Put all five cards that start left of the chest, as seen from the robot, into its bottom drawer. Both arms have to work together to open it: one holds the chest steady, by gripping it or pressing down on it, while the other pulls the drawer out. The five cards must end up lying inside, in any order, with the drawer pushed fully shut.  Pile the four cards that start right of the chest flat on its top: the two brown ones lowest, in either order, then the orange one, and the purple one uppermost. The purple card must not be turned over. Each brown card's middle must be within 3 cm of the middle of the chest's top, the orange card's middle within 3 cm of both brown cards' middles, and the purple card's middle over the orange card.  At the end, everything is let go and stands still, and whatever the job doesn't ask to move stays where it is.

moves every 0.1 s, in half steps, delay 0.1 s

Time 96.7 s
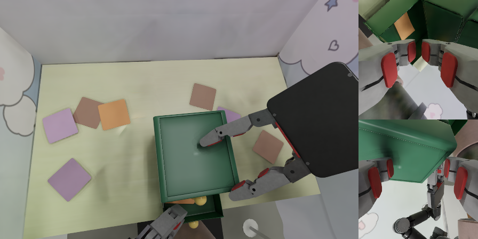C573 R535594250442575468543494410106e617561251 L516628219566560545517430569020e440557231

L500500500500500500505
hold
hold
hold
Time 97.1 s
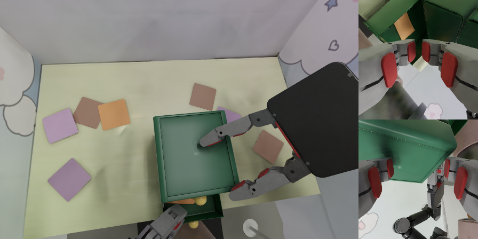C573 R535594250442575468543494410106e617561251 L516628219566560545517430569020e440557231

hold
hold
hold
hold
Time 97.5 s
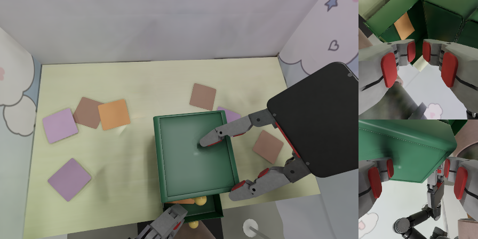C573 R535594250442575468543494410106e617561251 L516628219566560545517430569021e440557231

hold
hold
hold
hold
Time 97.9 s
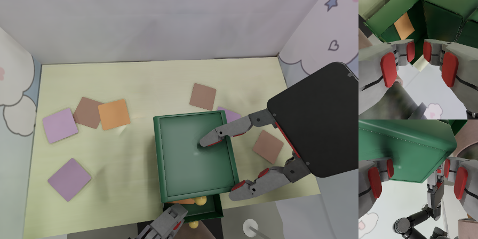C573 R535594250442575468543494410106e617561251 L516628219566560545517430569022e440557231

hold
hold
hold
hold
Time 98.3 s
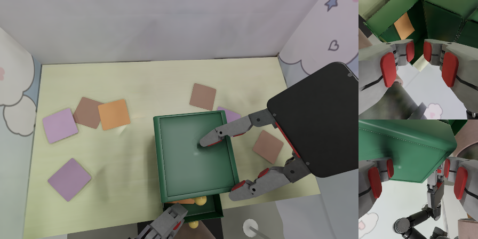C573 R535594250442575468543494410106e617561251 L516628219566560545516430569023e440557231

hold
hold
hold
hold
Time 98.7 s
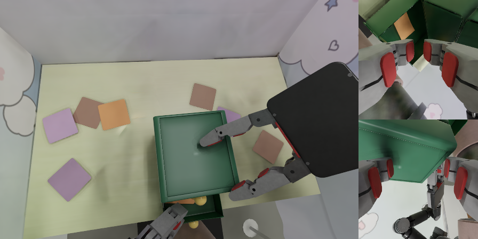C573 R535594250442575468543494410106e617561251 L516628219566560545516430569024e440557231

hold
hold
hold
hold
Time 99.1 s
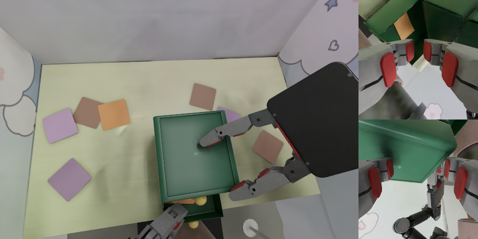C573 R535594250442575468543494410106e617561251 L516628219566560545516430569024e440557231

hold
hold
hold
hold
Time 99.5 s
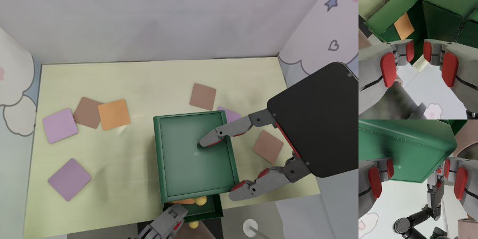C573 R535594250442575468543494410106e617561251 L516628219566560545516430569025e440557231

hold
hold
hold
hold
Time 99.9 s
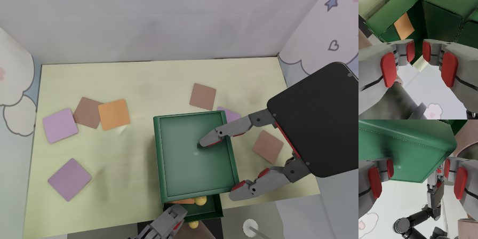C573 R535594250442575468543494410106e617561251 L516628219566560545516430569024e440557231

hold
hold
hold
L489492495500498498519
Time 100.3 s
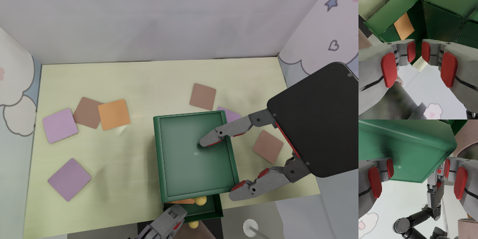C573 R535594250442575468543494410106e617561251 L516628219566560545516430569023e439558231

L477484489501494494517
L459488489502488498500
L443494492506482505505
L429506508506472515500
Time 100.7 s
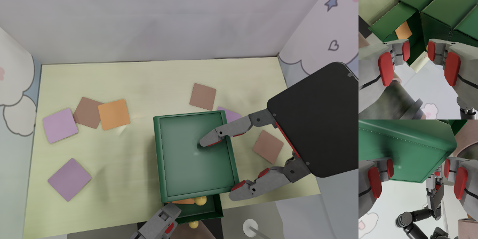C573 R535594250442575468543494410106e617561251 L509625219563558551511428568040e438567225

L419516525506464523500
L423524546501460526505
L429534559497458526506e490534463
L434530571496456522500e486522480
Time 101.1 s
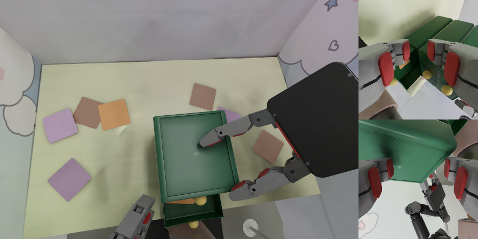C573 R535594250442575468543494410106e617561251 L492629226536565567505427568039e438582212

L436526573494454517500
L435518581499450510508
L432512585502450504500
L434504591502450500500
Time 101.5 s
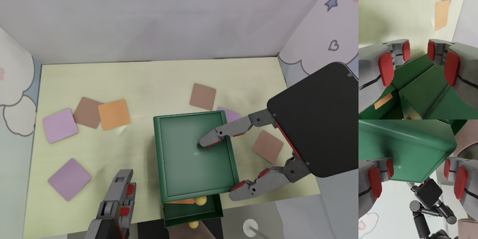C573 R535594250442575468543494410106e617561251 L477634244503568573489428568038e436583211

L435500598501450494500
L444496607499456490506
L453494614497462490500
L461492620497474494500
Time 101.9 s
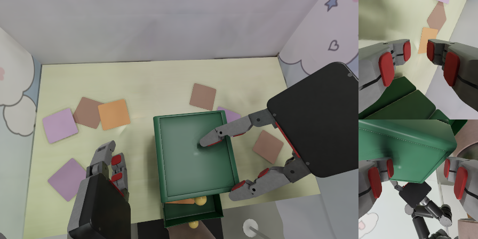C573 R535594250442575468543494410106e617561251 L465635265482570569463430561035e432579218

L466490625498484500507
L468492627507494513506
L470498626510504523500
L474522608507512525500e502444538
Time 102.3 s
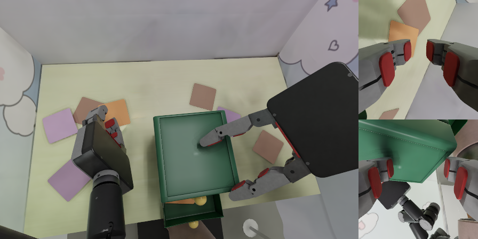C573 R535594250442575468543494410106e617561251 L458634292472568568462427557034e426569227

L478540592506516523508e503452528
L486532559502512514500
L493530523500506504500
L497518508500504500506
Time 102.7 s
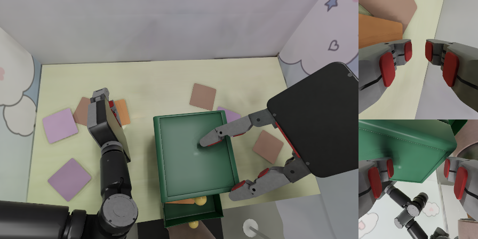C573 R535594250442575468543494410106e617561251 L455641308471562572476422558035e427562231

L498504502500500500506e501488506
Le505488507
hold
L500500500500500500508
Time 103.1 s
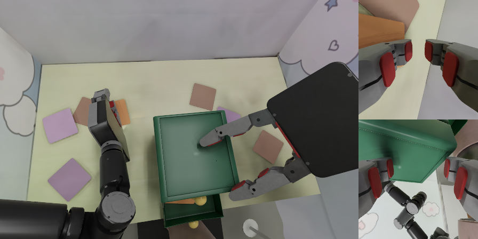C573 R535594250442575468543494410106e617561251 L454643308471563572477422558036e426561232

hold
hold
hold
L500500500500500500507
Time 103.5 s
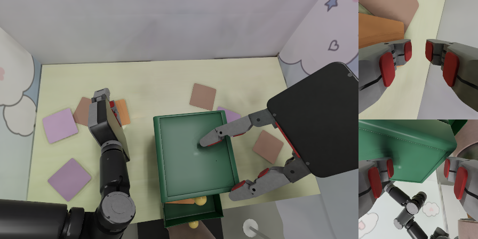C573 R535594250442575468543494410106e617561251 L454643308471562573477422558037e426561232

hold
hold
hold
L500500500500500500507
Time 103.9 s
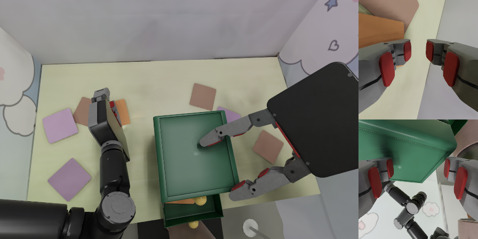C573 R535594250442575468543494410106e617561251 L454643308471563573477422558038e426561232

hold
hold
L500500500500500500506
L500500500500500500505
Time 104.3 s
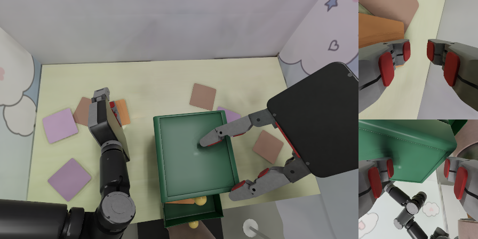C573 R535594250442575468543494410106e617561251 L454643308471563573477422558040e426561232

hold
hold
L498500500500500500509
hold
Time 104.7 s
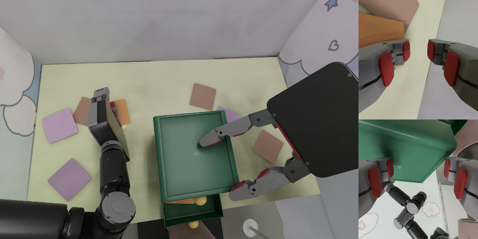C573 R535594250442575468543494410106e617561251 L454643308471563573477422558041e426561232

hold
hold
L500500500500500500507
hold
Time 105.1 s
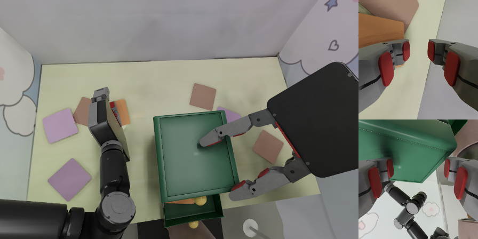C573 R535594250442575468543494410106e617561251 L454643308471563573477422558040e426561232

hold
L500500500500500500505
L500500500500500500505
hold
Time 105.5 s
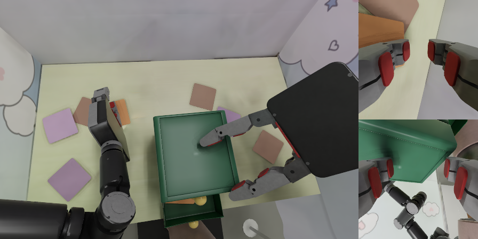C573 R535594250442575468543494410106e617561251 L454643308471563573477422558039e426561232

hold
L500500500500500500508
hold
hold
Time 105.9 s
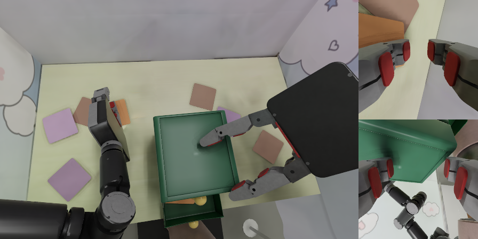C573 R535594250442575468543494410106e617561251 L454643308471563573477422558037e426561232

hold
L500500500500500500506
hold
hold
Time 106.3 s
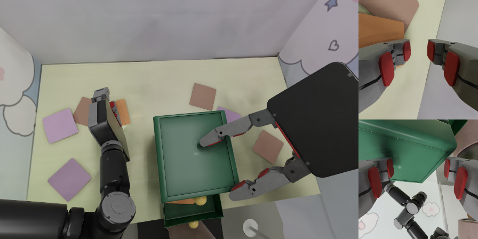C573 R535594250442575468543494410106e617561251 L454643308471563573477422558036e426561232

hold
L500500500500500500507
hold
hold
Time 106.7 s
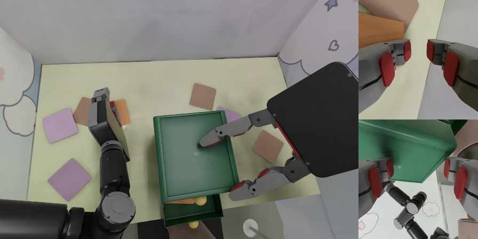C573 R535594250442575468543494410106e617561251 L454643308471563573477422558034e426561232

L500500500500500500508
hold
hold
hold
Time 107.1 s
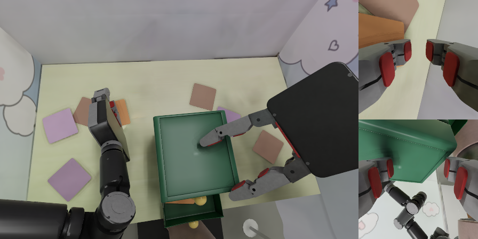C573 R535594250442575468543494410106e617561251 L454643308471563573477422558034e426561232

L500500500500500500507
hold
hold
L500500500500500500505
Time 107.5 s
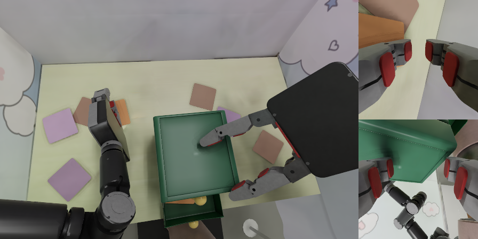C573 R535594250442575468543494410106e617561251 L454643308471563573477422558035e426561232

L500500500500500500506
hold
hold
L500500500500500500507
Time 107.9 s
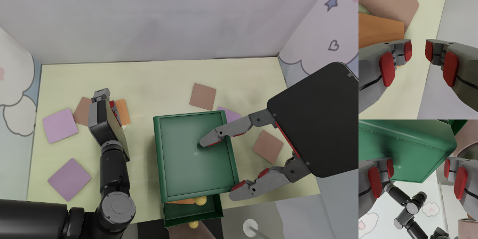C573 R535594250442575468543494410106e617561251 L454643308471563573477422558037e426561232

hold
hold
hold
L502500500500500500508
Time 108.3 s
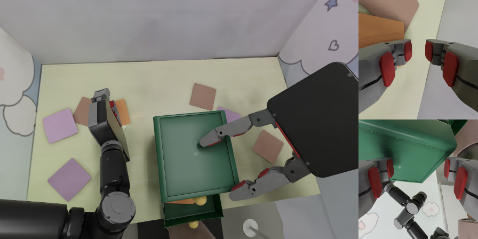C573 R535594250442575468543494410106e617561251 L454643308471563573477422558037e426561232

hold
hold
L500502500
L500504498500500500507
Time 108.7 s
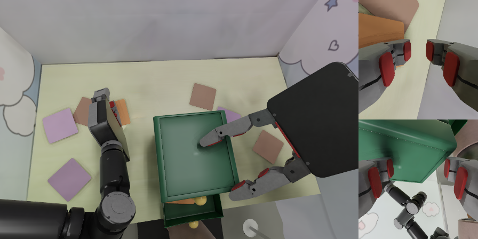C573 R535594250442575468543494410106e617561251 L454643308471562573477422558039e426561232

L500504498
L500504498
L500506498500500500506e505488507
L500506500e507486509
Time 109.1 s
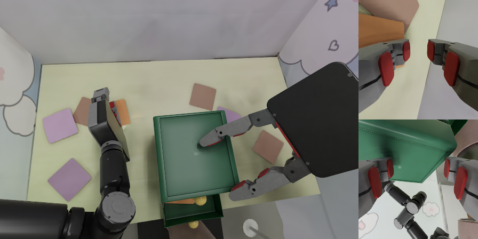C573 R535594250442575468543494410106e617561251 L454644308471563572477422558041e427561232

L500502502
L500504498
L500506498500500500508
L500504500
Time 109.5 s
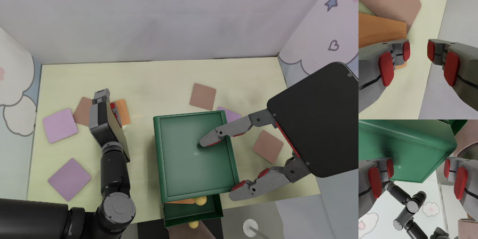C573 R535594250442575468543494410106e617561251 L454645308471562573477422558041e427559233

L500504498
L500504498
L500504498500500500508
L502506498
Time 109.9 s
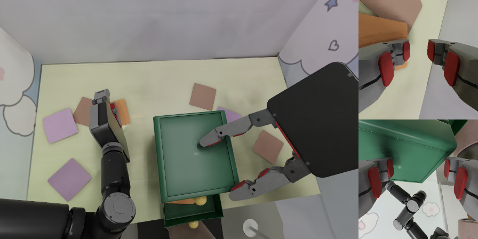C573 R535594250442575468543494410106e617561251 L454645308471562573477422558040e427560232

L500506498
L500504500500500500505e504492504
L500504500500500500506e504492504
L500502500
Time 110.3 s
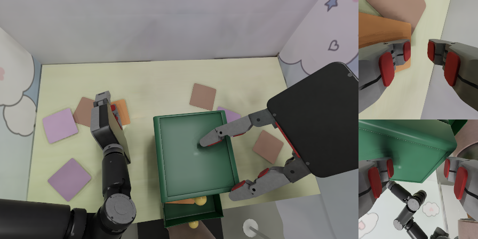C573 R535594250442575468543494410106e617561251 L454647307471563572477422558038e428560232

L500504500
L500504500500500500505
L500504500
L500504500
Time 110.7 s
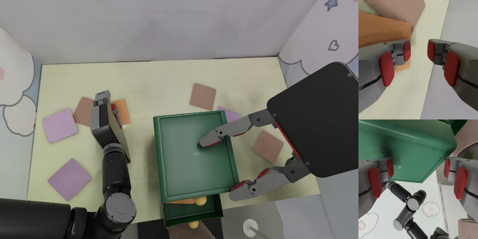C573 R535594250442575468543494410106e617561251 L454647307471562573477422558039e428560233

L500504500
L500504500
L502504500
L500500500
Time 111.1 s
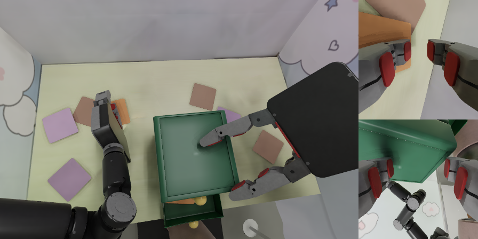C573 R535594250442575468543494410106e617561251 L454648308471562573477422558038e428560232

L500500500
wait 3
L500504500
L500508500
L506506485
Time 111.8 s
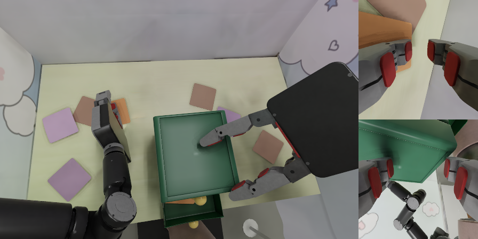C573 R535594250442575468543494410106e617561251 L454648308471562573477422558038e429560232

L511502471500502500500
L519502456
L522502444500504500500
L523502438500506500500
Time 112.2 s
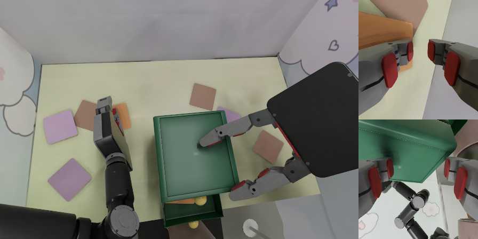C573 R535594250442575468543494410106e617561251 L457648301471561574478421557038e430563231

L521504434498506500500
L523504434498506500500
L521502434500506500500
L519502432500506500500
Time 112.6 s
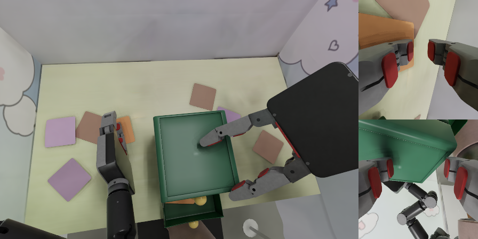C573 R535594250442575468543494410106e617561251 L461648287474561575481421558038e432568228

L519504432
L519504434498504500500
L521504432498506500500
L519504432498506500500
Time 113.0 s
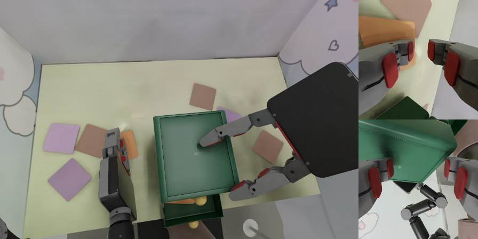C573 R535594250442575468543494410106e617561251 L465648273477561575483421559038e436574222

L519502434500506498500
L519502434500506498500
L519504432
L521504432498504500500
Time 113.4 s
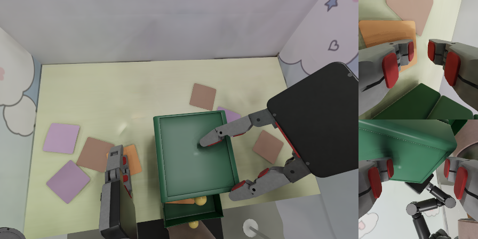C573 R535594250442575468543494410106e617561251 L469648259480561576485421560038e441580215

L521504432498506500500
L521502434500506500500
L523502432500506500500
L525502432
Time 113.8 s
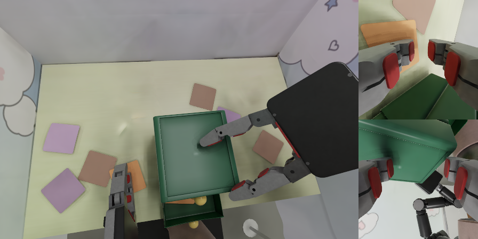C573 R535594250442575468543494410106e617561251 L473649244483562577487421560038e446586206

L527502435498504500500
L531502437498506500500
L533502437
L534502445500504500500
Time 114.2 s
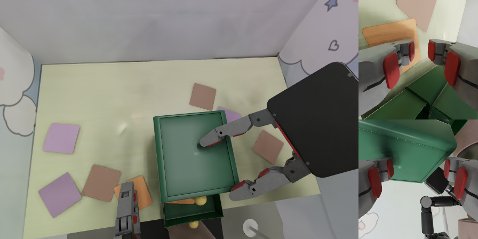C573 R535594250442575468543494410106e617561251 L479649231485562577489422561037e453590195

L533502453
L528500465500504498500
L523500476
L511500489
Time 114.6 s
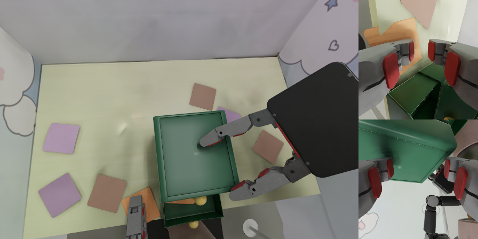C573 R535594250442575468543494410106e617561251 L485649222488562578491421561038e458591187

hold
hold
hold
L500500496
L499500490
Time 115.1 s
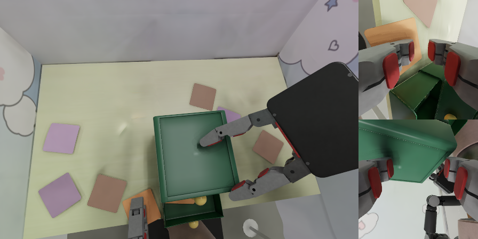C573 R535594250442575468543494410106e617561251 L486649221488562578491421561038e459591185

L502502482
L502502478
L502500478
L502500478
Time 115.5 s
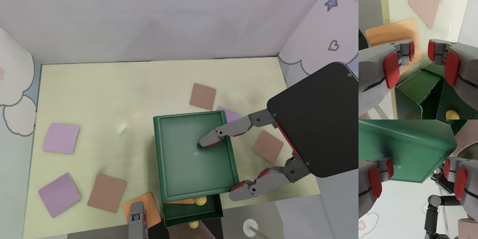C573 R535594250442575468543494410106e617561251 L486649217488562578491421561038e459591182

L502500482
L501500488
L501498494
L500496498
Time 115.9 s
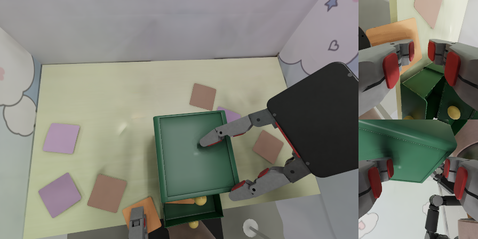C573 R535594250442575468543494410106e617561251 L487649214488562578491421561038e460591179

L500484500
L500472500
L502478496505516513500
L505486492512530523505
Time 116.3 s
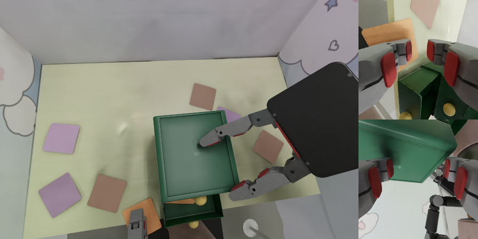C573 R535594250442575468543494410106e617561251 L487645214489562578493421561040e460591179

L520488478512542521500
L534486465512552521500
L535492456510556521500
L536496450508558523507
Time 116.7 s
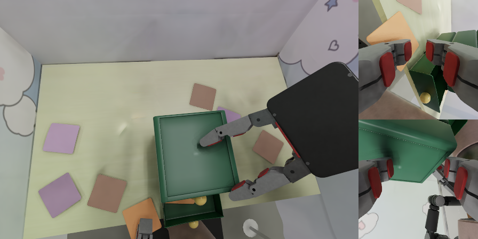C573 R535594250442575468543494410106e617561251 L492643208507554584527418551038e459591176

L530506443514556520500
L527512441519554514500
L513520455518536498507
L504528466516518484500
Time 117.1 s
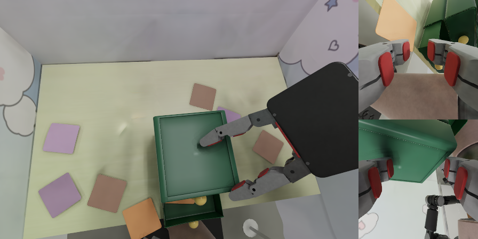C573 R535594250442575468543494410106e617561251 L498645196534547581552419526041e455592172

L490530477507500473500
L483532486496490463500
L478526496494486467507
L475518505493482469500
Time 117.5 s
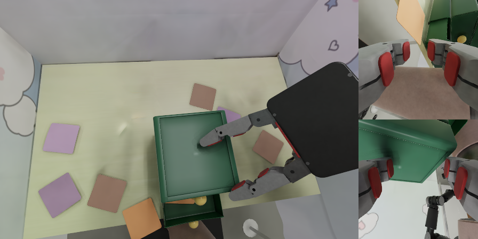C573 R535594250442575468543494410106e617561251 L496652192542536583532408524041e447594163

L483510508495486475500
L487506507498490484500
L494502503499494492507
hold
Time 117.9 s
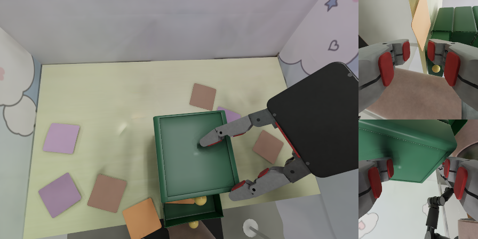C573 R535594250442575468543494410106e617561251 L493654193540532586514405529040e444594158

hold
L500500500500500500505
L500500502500500500506
hold
